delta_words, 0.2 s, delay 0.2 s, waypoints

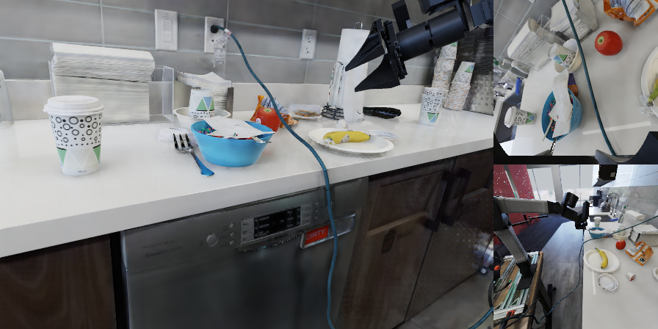R 227 42 673, -79 47 39, 60 73 33, 53. Camera 234, 3 35 94, 100 -8 0

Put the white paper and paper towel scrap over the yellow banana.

R left 51 down 46 near 20 tipnear 14 cw 5 tipleft 8 close 5
